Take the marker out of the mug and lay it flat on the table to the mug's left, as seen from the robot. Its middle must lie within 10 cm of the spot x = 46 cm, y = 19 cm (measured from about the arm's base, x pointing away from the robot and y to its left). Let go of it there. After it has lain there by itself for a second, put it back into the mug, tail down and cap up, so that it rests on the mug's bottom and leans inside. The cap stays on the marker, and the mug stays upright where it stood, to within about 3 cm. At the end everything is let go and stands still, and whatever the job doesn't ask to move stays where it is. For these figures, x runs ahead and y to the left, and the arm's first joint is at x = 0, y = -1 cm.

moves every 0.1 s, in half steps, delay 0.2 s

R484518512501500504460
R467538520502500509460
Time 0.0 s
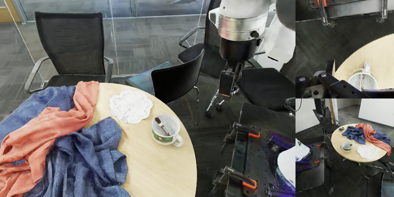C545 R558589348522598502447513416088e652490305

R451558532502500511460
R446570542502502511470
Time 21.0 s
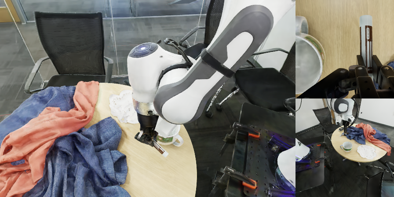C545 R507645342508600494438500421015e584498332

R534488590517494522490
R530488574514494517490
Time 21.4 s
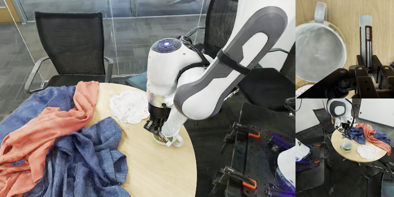C545 R510645352499600501438500421015e588496333

R522486565513494515490
R523488560512496514490
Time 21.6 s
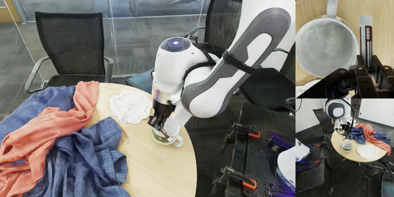C545 R513645358494600505439500421015e590495334

R518488551509496511490
R513486536507496508490
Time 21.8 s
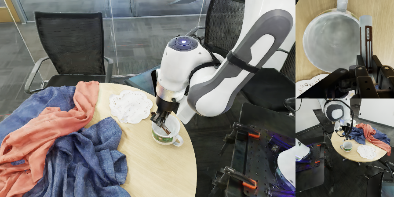C545 R514646363490599508439500421015e591495334

R509486532505496506490
R508486530505496506490
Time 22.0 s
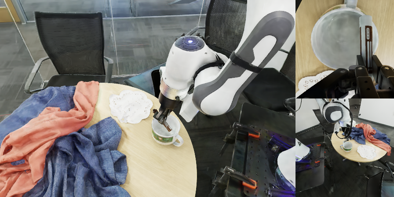C545 R515646366487599510439500421015e591495335

R508486530505496506490
R509486532507496505490
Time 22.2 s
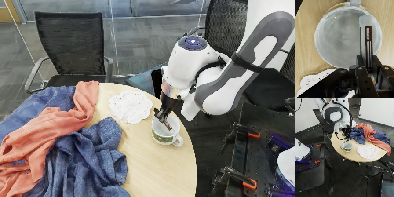C545 R516646367486598510439499421015e591495335

R509488532507496505490
R509488529507498505490
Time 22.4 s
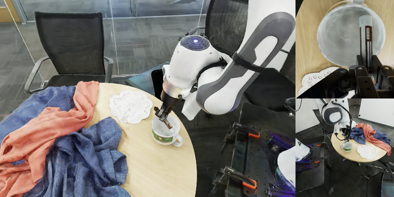C545 R516646369484598511439499421015e591495336

R506488522
R502490511
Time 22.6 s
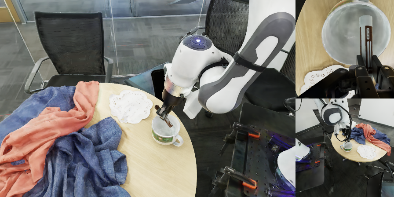C545 R517645371483598513440500420015e592495336

R498488507
R497488505
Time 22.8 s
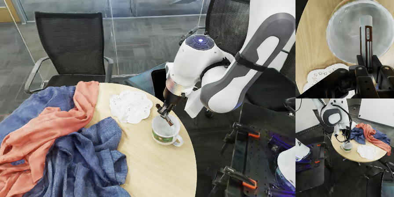C545 R518645372482597513440500420015e592495336

R498488507
R498488507
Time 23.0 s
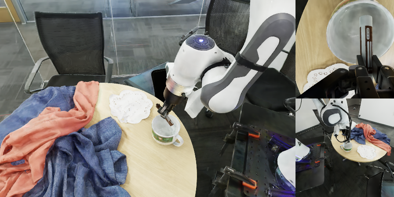C545 R518645372482597513440500420015e592495336

R498490507
R500492506
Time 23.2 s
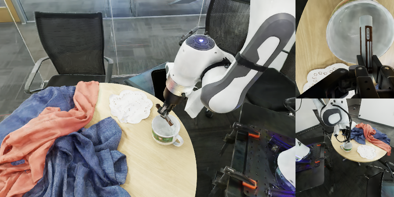C545 R518645372482597514440500420015e592495336

R501496502
hold
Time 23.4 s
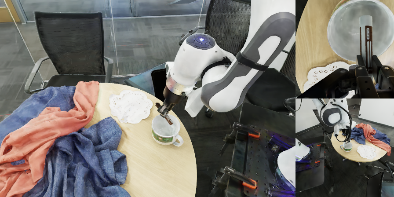C545 R517644373481597514440500420015e592494336

hold
hold
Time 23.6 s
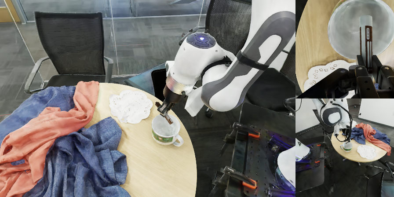C545 R517644373481597514440500420015e592494336

hold
hold
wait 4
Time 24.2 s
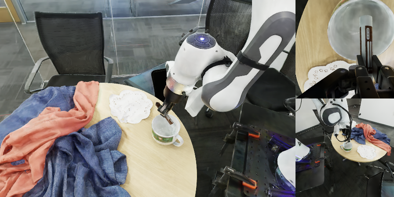C545 R518644373481597514440500420015e592494336

hold
R498524501
R498550501
R497580500
R493604501
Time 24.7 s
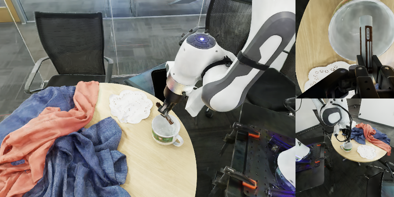C545 R518645373482597514440501420015e592495336

R489604502
R486600505
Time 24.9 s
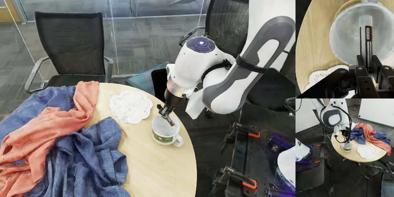C545 R519648373483597514440501420015e589496336

R482594507
R481576509
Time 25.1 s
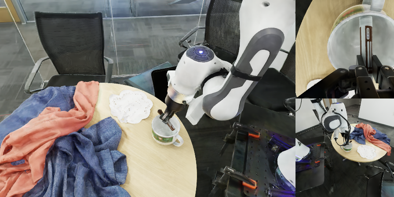C545 R520655372483598514440501420015e584500337

R482560507
R482544507
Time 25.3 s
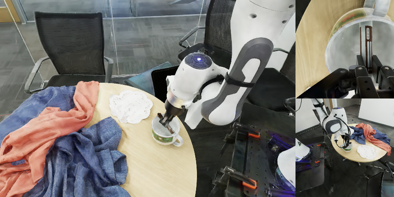C545 R520660372483598514440501420015e579503338

R484532509
R484524509
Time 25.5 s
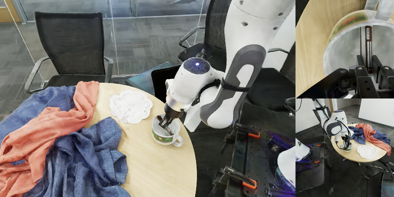C545 R520663372483598514440501420015e576506339

R485520507
R487518506
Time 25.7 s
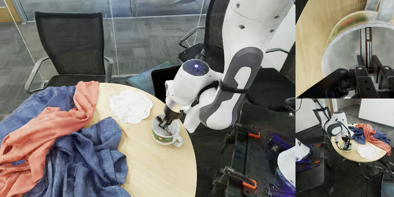C545 R520664372483598514440501420015e575506339

R487518506
R491494502500500503530
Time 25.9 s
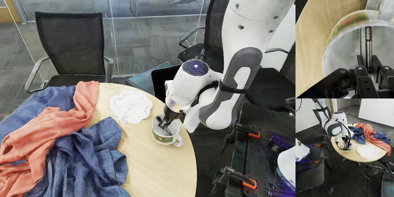C545 R519664372483598514440501420015e575507339

R497468500500500503530
R503424497498500501529
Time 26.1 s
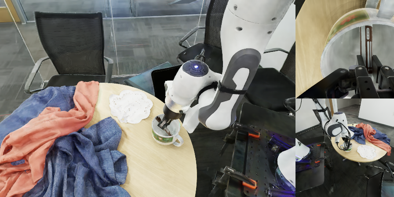C545 R519665372482597514440501420015e574507339

R509388492498500501521
R521364487499500498512
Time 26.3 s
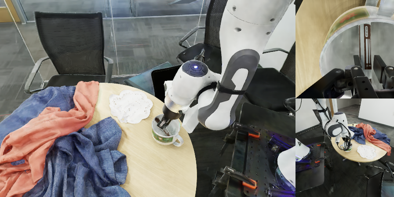C545 R518664373482597514440501420028e575507339

R532350482
R538368480497498497540
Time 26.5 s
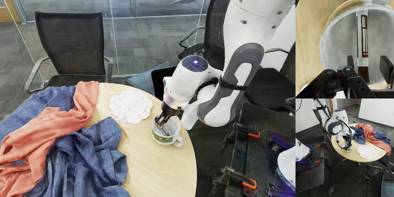C545 R516659373481597515440500420043e579504338

R541392483499496496540
R539430484499496496540
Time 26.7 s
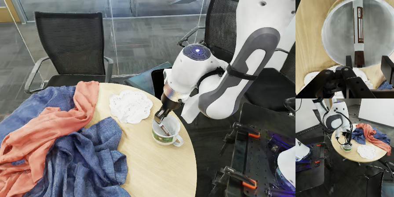C545 R515649373480597515439500421046e586498337

R536460487499496496531
R530480489499496496523
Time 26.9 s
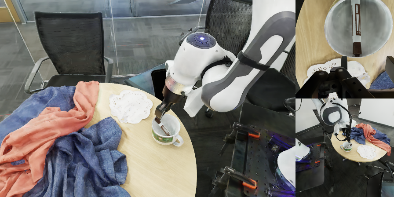C545 R516642372480597515439500421061e594494335

R526490490499496496514
R523492493499496496506
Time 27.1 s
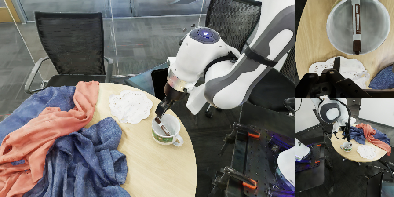C545 R517639372480597515439500421078e597492334

R522490494
R517488496
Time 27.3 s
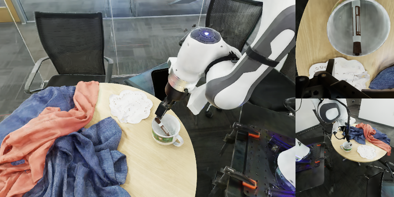C545 R518639371480597515439500420088e597492333

R513488497
R506490498
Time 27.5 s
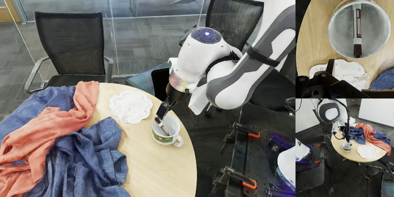C545 R519639371481597514440500420088e598492333

R503496497
hold
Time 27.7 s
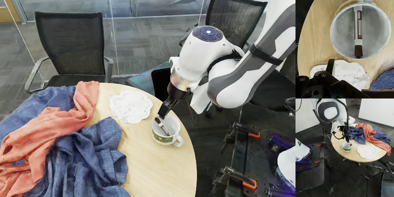C545 R520638371482597514441500420088e599491333

hold
R498504501
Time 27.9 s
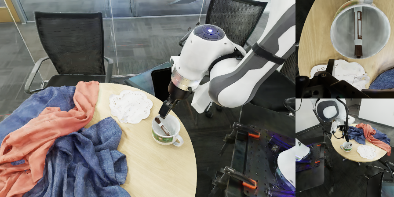C545 R521638371482597514441501419088e600490332

R496504501
R496504501
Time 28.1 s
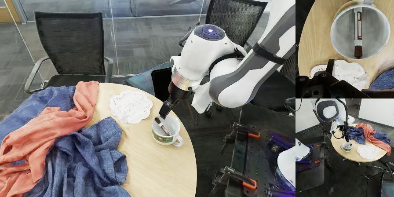C545 R521638371482597514441501419088e600490332

R496504501
R496504501
R496504501
R496504501
R496504501
R496504501
R496504501
R496502501
R496502501
R496500501
hold
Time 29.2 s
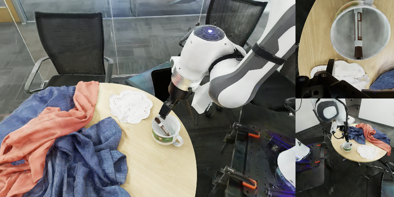C545 R521638371482597514441501419088e600491333

hold
hold
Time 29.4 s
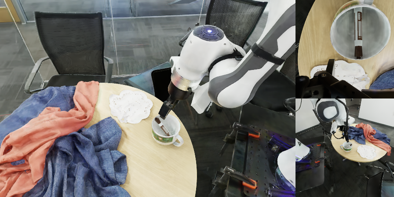C545 R521638371482597514441501419088e600491333

hold
hold
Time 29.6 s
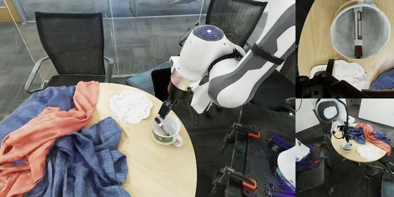C545 R521638371482597514441501419088e600491333

hold
hold
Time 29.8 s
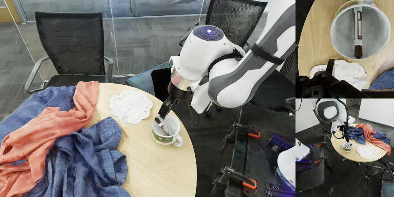C545 R521638371482597514441501419088e600491333

hold
hold
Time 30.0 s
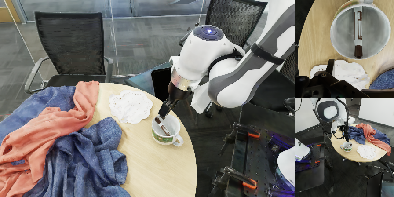C545 R521638371482597514441501419088e600491333

hold
hold
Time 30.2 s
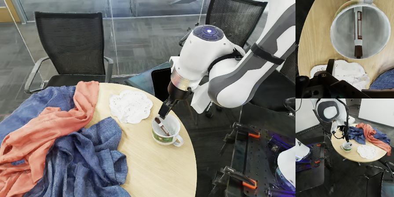C545 R521638371482597514441501419088e600491333

hold
hold
